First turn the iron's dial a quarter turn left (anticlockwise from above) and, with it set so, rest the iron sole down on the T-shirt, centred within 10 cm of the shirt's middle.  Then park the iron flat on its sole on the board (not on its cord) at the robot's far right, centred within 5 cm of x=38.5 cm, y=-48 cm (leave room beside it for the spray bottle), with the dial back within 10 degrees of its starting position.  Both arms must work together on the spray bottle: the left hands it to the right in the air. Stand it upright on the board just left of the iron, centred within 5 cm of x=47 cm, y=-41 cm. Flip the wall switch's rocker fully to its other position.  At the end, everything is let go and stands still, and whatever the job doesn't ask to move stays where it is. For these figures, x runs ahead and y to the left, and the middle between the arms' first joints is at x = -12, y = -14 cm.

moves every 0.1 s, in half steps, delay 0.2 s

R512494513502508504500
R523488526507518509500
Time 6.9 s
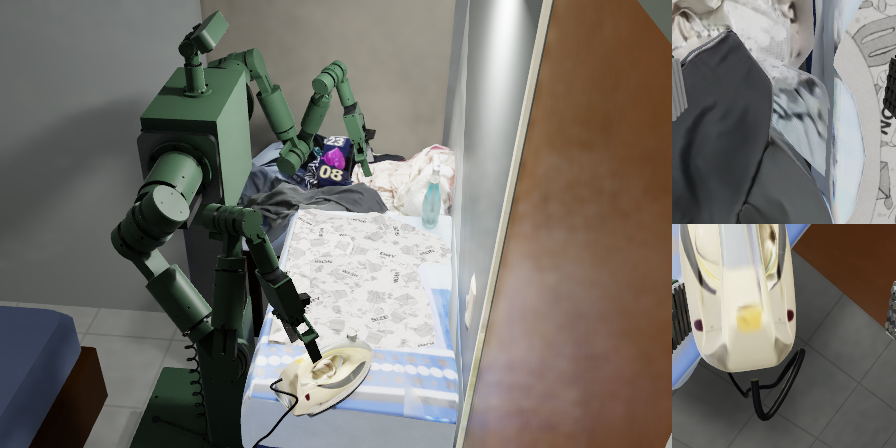C534 R487777534530595497551481416085e448759510 L531788748530595496488500401087e475772760

R537488540512530515500e558462514
R544492549514540519500e557454510
R534498534510532517500
R523506526507522511500
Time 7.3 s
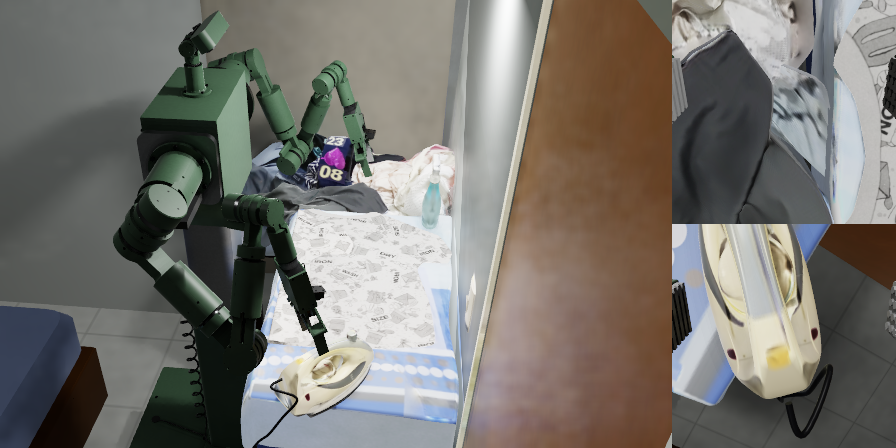C534 R494775542519598499532493405085e456755513 L531788748530595496488500401087e475772760

R512504513505512506500e505488491
R502500504e498488484
hold
hold
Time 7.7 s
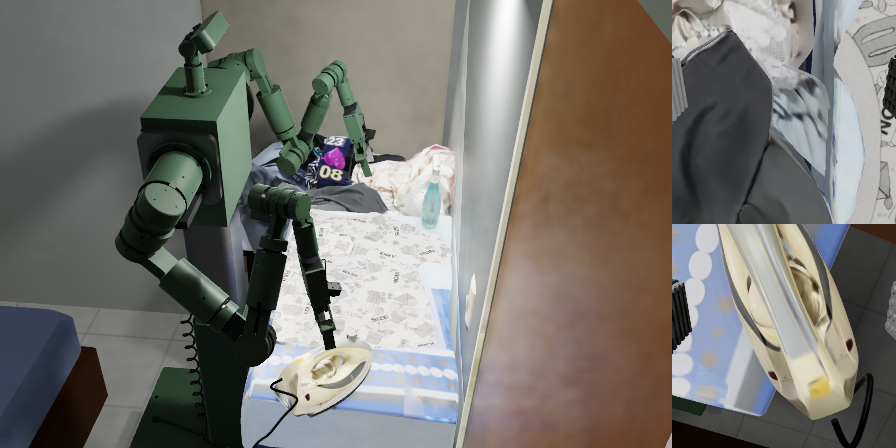C534 R496775545514599501523498403085e460752514 L531788748530595496488500401087e475772760

hold
R494520499500502502500
R488540497498506504500
R481566494499512510500
R479584492500516514500e445526472
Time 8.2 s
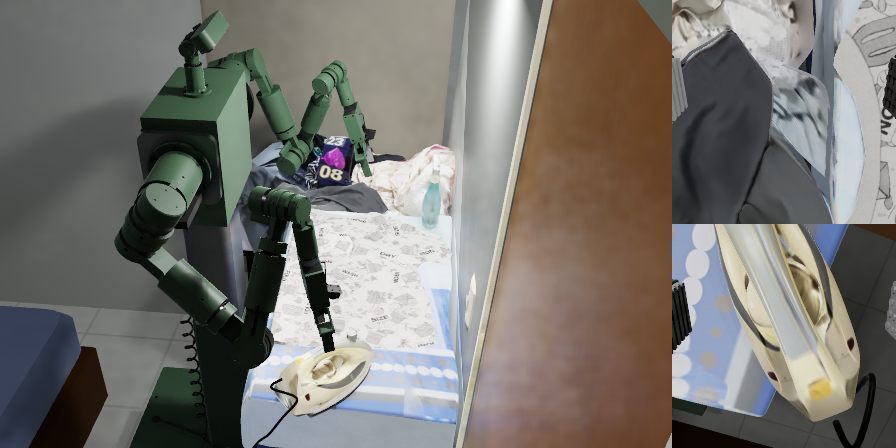C534 R495779545513599501521498402085e457754512 L531788748530595496488500401087e475772760

R485586494500518516494e453520479
R491582495500522518494
R496562498499512510491
R498542498498502502495
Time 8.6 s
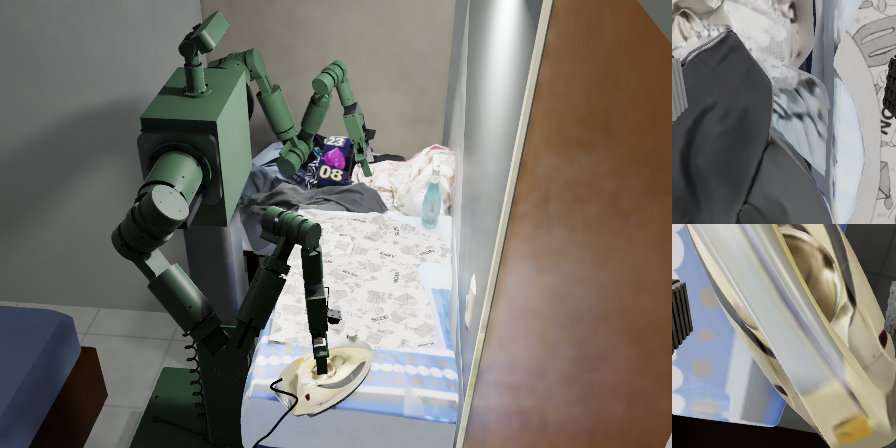C534 R493797544501600500507500400080e449759510 L531788748530595496488500401087e475772760

R498520498
R498504500
hold
hold
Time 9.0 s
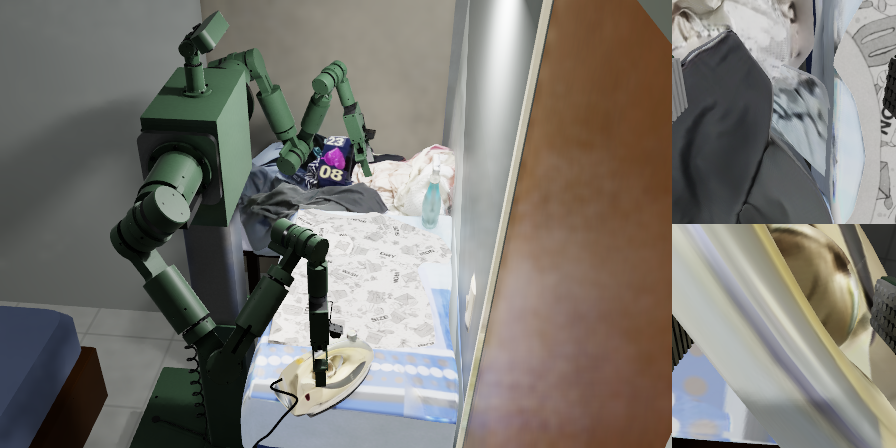C534 R493802544500600500506500400075e445761509 L531788748530595496488500401087e475772760

R500500500500502500495
R500500500500502500495
R500500500502500500495
R500500500500500500495
R500500500500500500495
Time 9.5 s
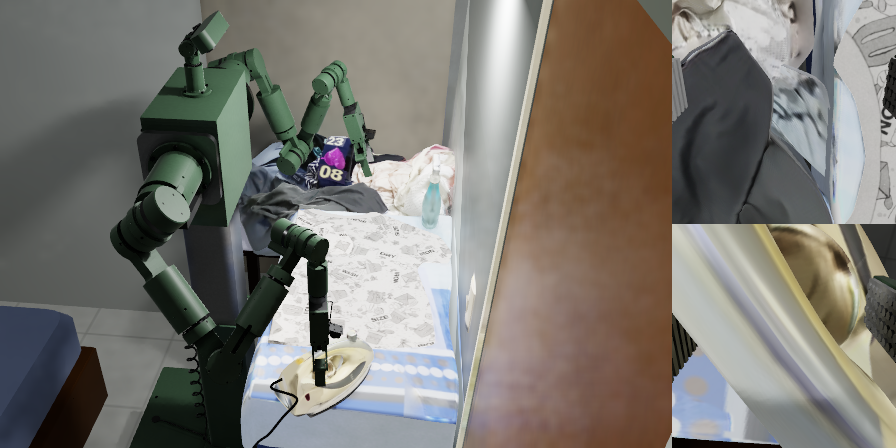C534 R493802544501600500506500400069e445761510 L531788748530595496488500401087e475772760

R500500500500500500495
R500500498500500500495
R500500500500500500495
R500500500500500500495
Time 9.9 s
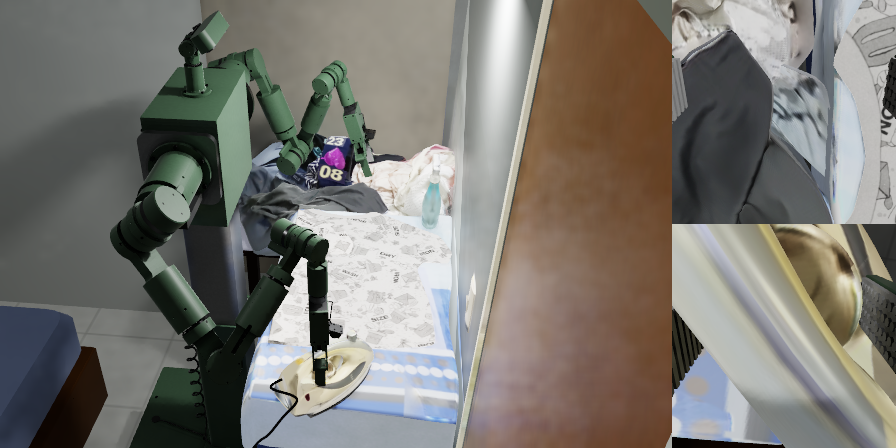C534 R493802544500600500506500400064e445761509 L531788748530595496488500401087e475772760

R500502500500482500507
R500502500500464500500
R500500500500454500500
R500500500500446502500
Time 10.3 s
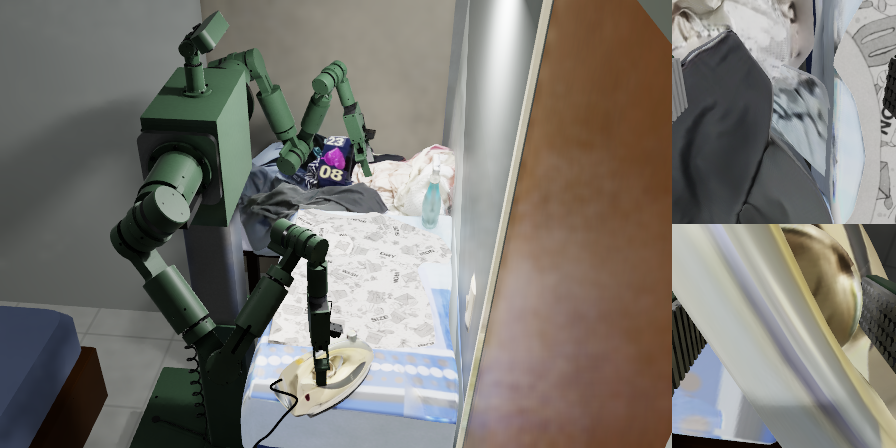C534 R493802544501600500519500402064e445760508 L531788748530595496488500401087e475772760

R500500498500452500500
R500500498500458500500
R500500500500476500514e502468468
R500500500500494500514e502466468
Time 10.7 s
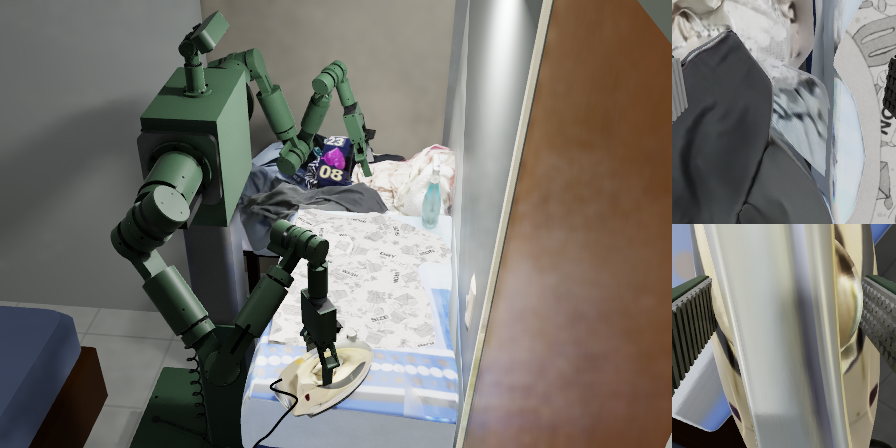C534 R493802544500600500554500416064e445757504 L531788748530595496488500401087e475772760

R500500496498512500512
R500498498500526500500
R500498500500542500500
R500500502500556500500e500504504
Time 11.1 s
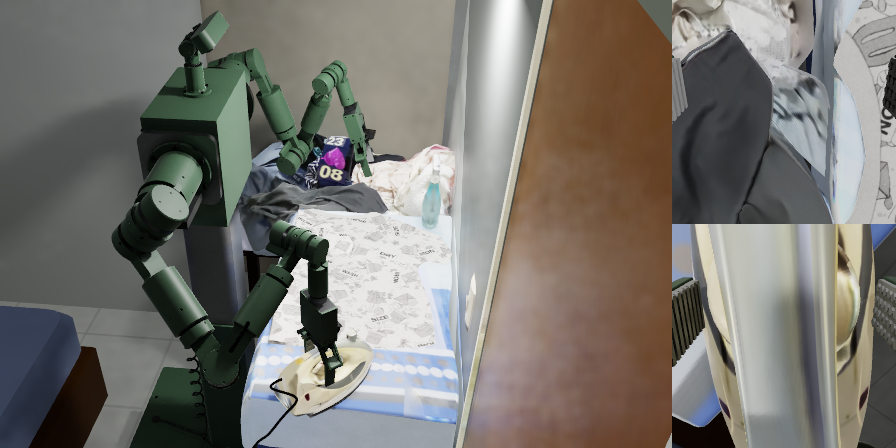C534 R493802544500600500548500412076e446753501 L531788748530595496488500401087e475772760

R500500502500554500500e500504504
R500500500500550500500
R500500502500528500495
R500500502500504500495
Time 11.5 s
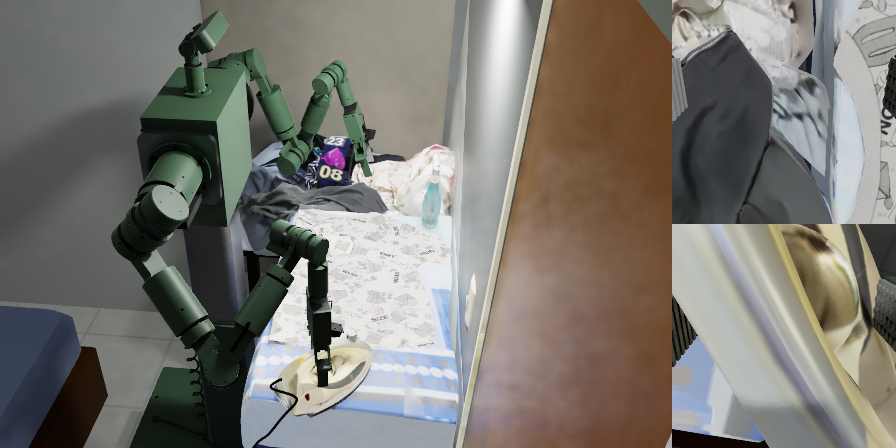C534 R493802544500600500508500400076e446754502 L531788748530595496488500401087e475772760

R500500500500500500495
R500500500500500500495
R500500500500500500495
R500500500500500500495
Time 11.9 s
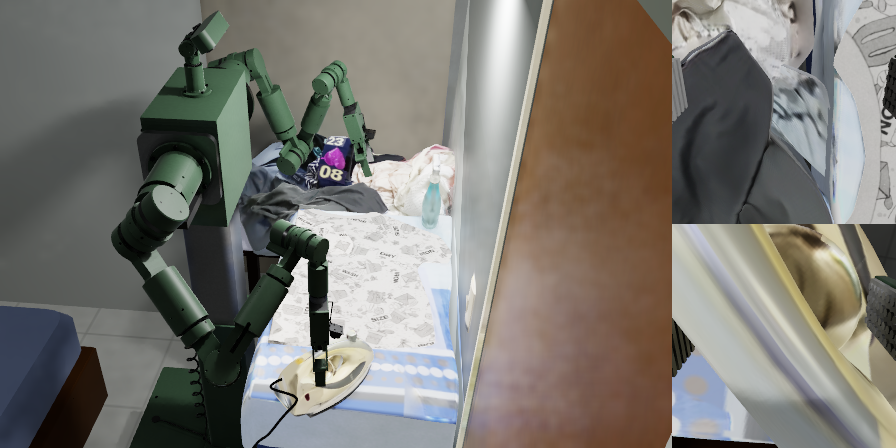C534 R493802544500600500506500400070e446755503 L531788748530595496488500401087e475772760

R500500500500500500495
R500500500500500500495
R500500500500500500495
R500500500500500500507
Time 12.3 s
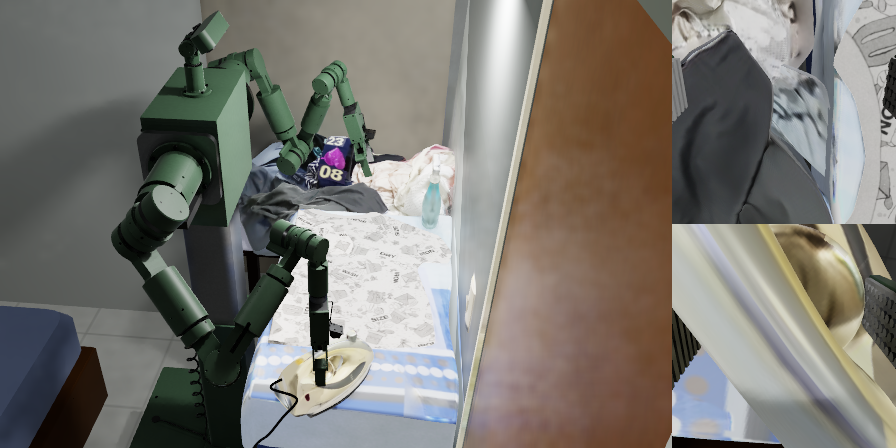C534 R493802544500600500506500400067e446755503 L531788748530595496488500401087e475772760

R500502500500482500500
R500502500500464500500
R500502500500454500500
R500500500500446500500
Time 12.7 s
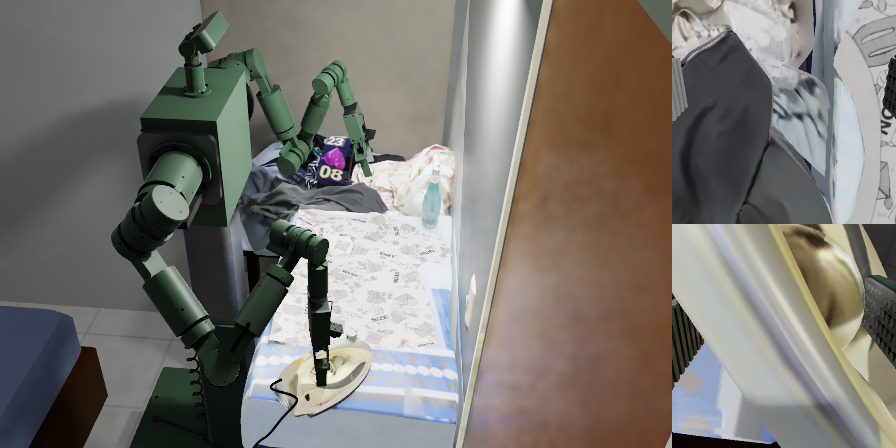C534 R493802544500600500519500402067e446754502 L531788748530595496488500401087e475772760

R500500498500452500500
R500500498500458500500
R500500500500476500514
R500500500500496500511e502478482
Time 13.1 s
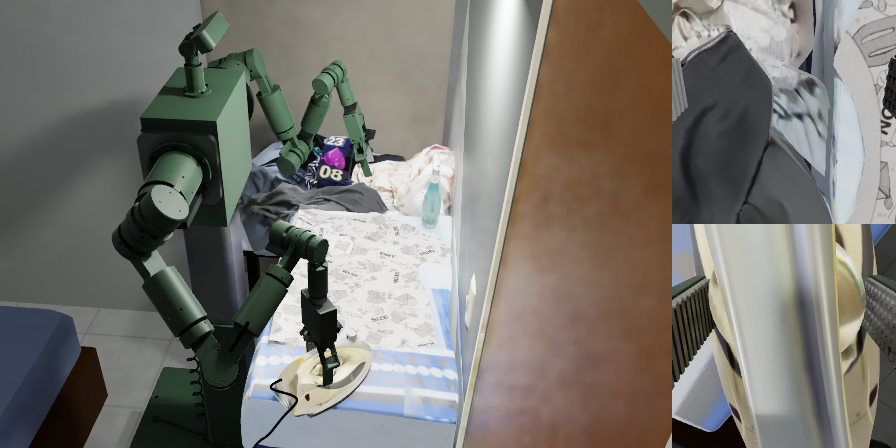C534 R493802544500600500554500416067e446752500 L531788748530595496488500401087e475772760

R500500500500512500509e502478482
R500498496498524500500
R500498500500542500500
R500500500500556500500
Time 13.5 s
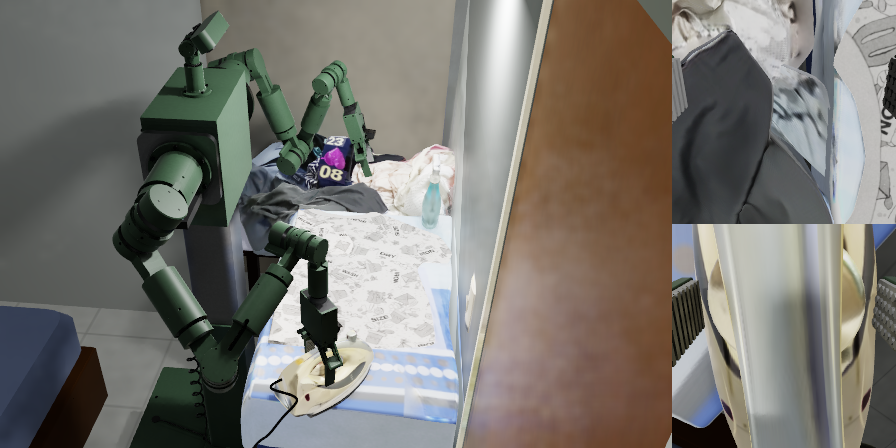C534 R492803544500600500548500412076e446750498 L531788748530595496488500401087e475772760

R498500500500554500500
R500500502502550500500
R500500502502528500495
R498500502500504500495
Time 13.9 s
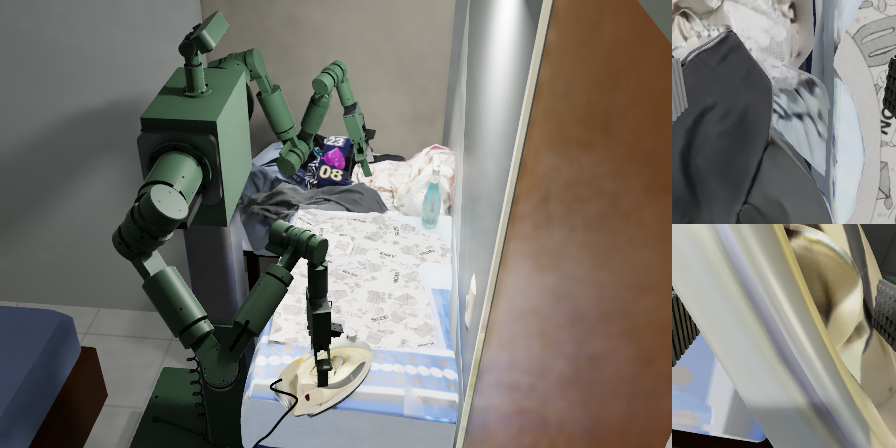C534 R493802544500600500508500400076e446751499 L531788748530595496488500401087e475772760

R500500500500500500495
R500500500500500500495
R500500500500500500495
R500500500500500500495
